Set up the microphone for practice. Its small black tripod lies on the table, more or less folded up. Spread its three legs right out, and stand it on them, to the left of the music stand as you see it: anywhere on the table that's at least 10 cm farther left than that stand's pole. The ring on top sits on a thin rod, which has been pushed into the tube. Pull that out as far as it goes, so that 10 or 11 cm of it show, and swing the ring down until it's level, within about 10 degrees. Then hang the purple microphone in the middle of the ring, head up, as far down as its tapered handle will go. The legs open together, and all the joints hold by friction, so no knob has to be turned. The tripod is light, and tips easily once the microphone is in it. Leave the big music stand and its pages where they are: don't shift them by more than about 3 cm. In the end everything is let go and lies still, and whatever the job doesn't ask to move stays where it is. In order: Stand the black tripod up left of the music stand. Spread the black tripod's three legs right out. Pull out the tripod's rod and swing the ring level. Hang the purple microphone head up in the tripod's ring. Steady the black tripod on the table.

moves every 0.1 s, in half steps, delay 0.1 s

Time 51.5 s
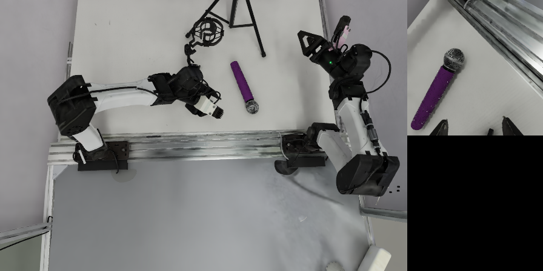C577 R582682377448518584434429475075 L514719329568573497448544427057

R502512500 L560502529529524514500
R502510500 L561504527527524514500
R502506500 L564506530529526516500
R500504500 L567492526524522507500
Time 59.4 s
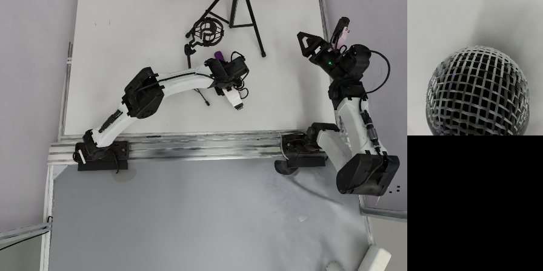C577 R582684377449520584434429477075 L530744359526593527414535464041

L508360426480480471490
L513366439486484471490
L515356445484480463490
L513362449482476461490
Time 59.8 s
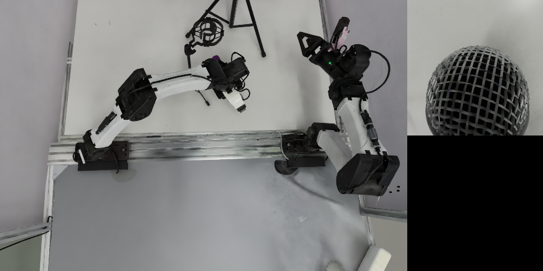C577 R582684377449520584434429477075 L530735352530593523419537455041

L505366444474472457490
L511356443475470451490
L517346441475470445490
L525366455483478451490
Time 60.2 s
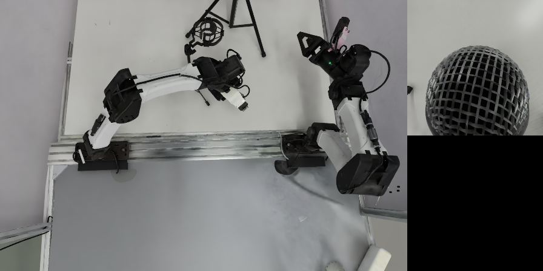C577 R582684377449520584434429477075 L527724346537591518430540441041

L527368455483478451490
L525370455479476449490
L517366447475472447490
L517346445475470443490
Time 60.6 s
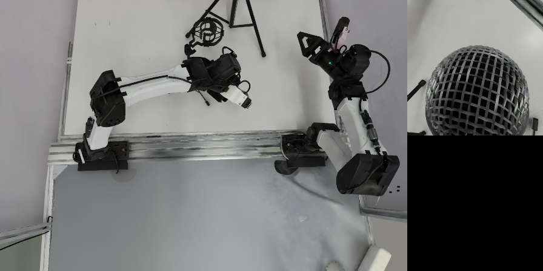C577 R582684377449520584434429477075 L528713341548586516445544429041

L522358457483478449490
L522356461483478447490
L514360469479476447490
L506356470475472447490
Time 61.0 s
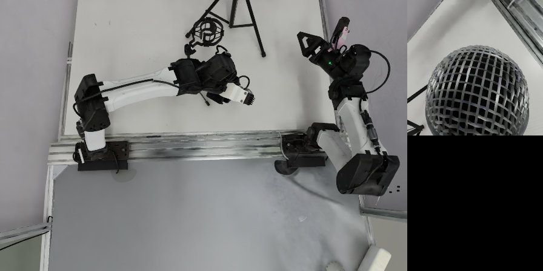C577 R582684377449520584434429477075 L529700336560578516462545419041

L503336476475472441490
L507352480483480449490
L503350482483480447490
L501352486479478447490
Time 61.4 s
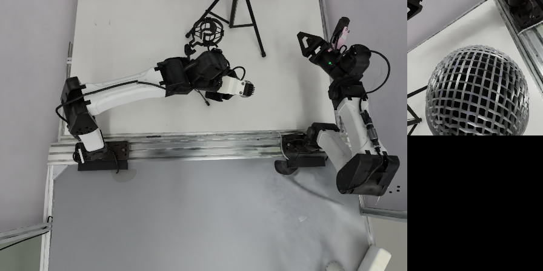C577 R582684377449520584434429477075 L528688334569570518481542411041

L497344488475474445490
L493328490475472439490
L495350490483480447490
L492344494485480447490
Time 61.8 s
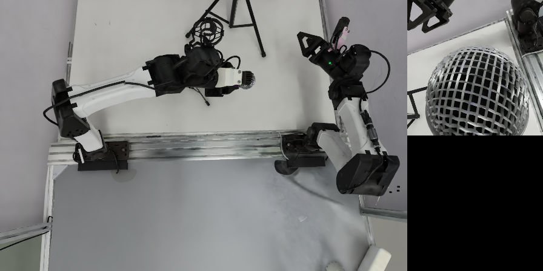C577 R582684377449520584434429477075 L527676334576561520498533406041

L490342495483478445490
L486328499481474443490
L488338499487478447490
L490352497495486454490
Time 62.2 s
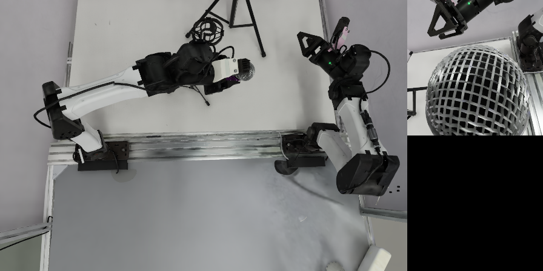C577 R582684377449520584434429477075 L526667334581554523512523403041

L484338503495484452490
L486356503498488458490
L479328511495484452490
L480350505498488458490
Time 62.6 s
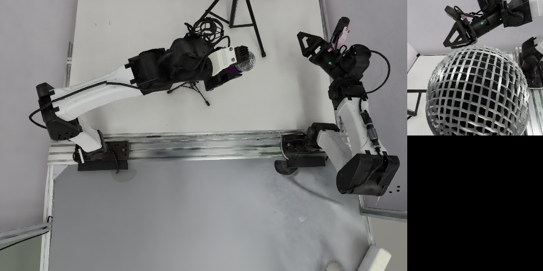C577 R582684377449520584434429477075 L526658335584547526520517404041

L469330518494486458490
L467358516498488464490
L458338532494484462490
L455348546492486465490
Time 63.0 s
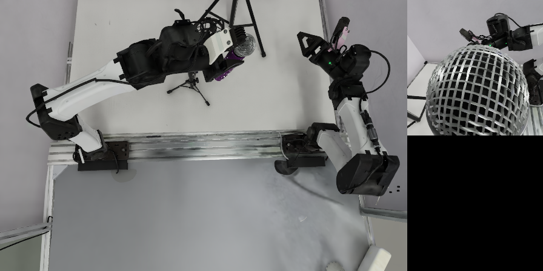C577 R582684377449520584434429477075 L524644338587539530528512405041

L451342559490486465490
L452370571492488469490
L456414572491494477490
L469452550493500486490
